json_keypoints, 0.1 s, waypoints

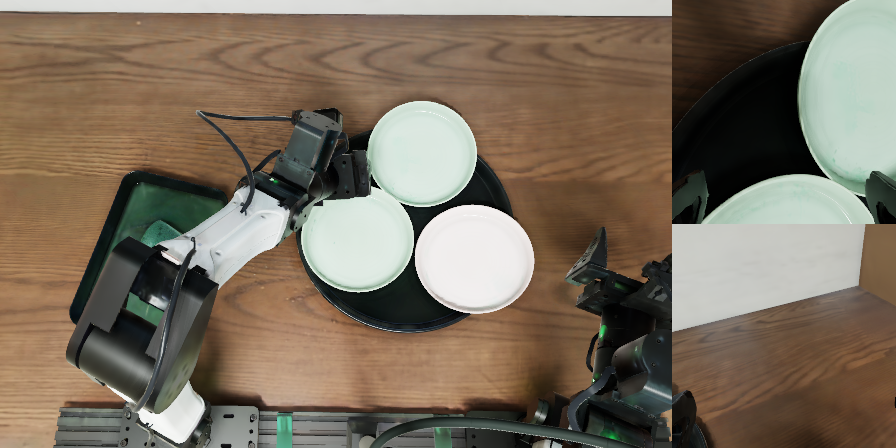R 226 -338 224, 93 -34 -16, -35 -93 -5, 96. L 397 31 88, 53 -39 -76, -10 -91 40, 75. Camera 25 31 899, 32 1 -95, 2 -100 -1
{"right": {"points": [115.1, -297.3, 242.6, 246.7, -284.2, 226.5, 206.0, -392.3, 221.0]}, "left": {"points": [333.3, 77.9, 179.0, 391.6, -12.2, 107.1, 401.5, 74.9, 69.3]}}

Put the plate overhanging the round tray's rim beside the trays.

{"right": {"points": [114.8, -298.1, 242.7, 246.3, -284.4, 226.6, 206.1, -392.7, 221.0]}, "left": {"points": [349.6, 52.8, 180.9, 415.8, -34.9, 112.7, 419.9, 52.3, 72.4]}}
